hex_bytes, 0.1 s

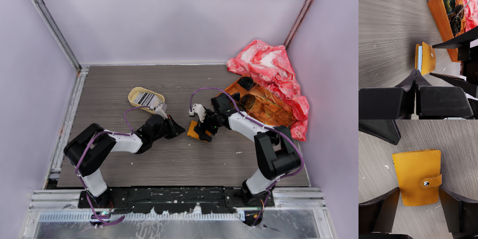R 98 921 455, -58 79 20, 34 2 94, 78. L -1 907 457, 66 45 60, 65 -75 -14, 0. Camera 966, -1 87 49, 100 2 0

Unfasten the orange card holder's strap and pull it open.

8008048017FE7FF80B940804803800800800800FFF
